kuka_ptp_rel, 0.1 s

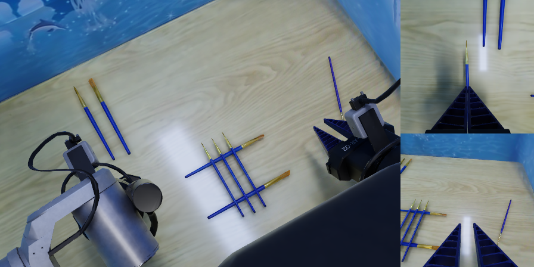R joints 43 -31 3 -138 -19 29 -84, 267 -279 111, 81 12 -57, 14 -99 -1, 23. L joints -54 42 -71 -111 35 83 2, 345 100 46, 35 2 -94, 6 -100 0, 4. Camera 149 30 874, 26 -14 -95, -48 -88 0

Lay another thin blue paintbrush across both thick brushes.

R: GRIP(21.9)
L: PTP_REL {A1 -0.01, A2 -0.14, A3 0.01, A4 0.07, A5 -0.02, A6 0.04, A7 -0.03}
L: GRIP(0.0)
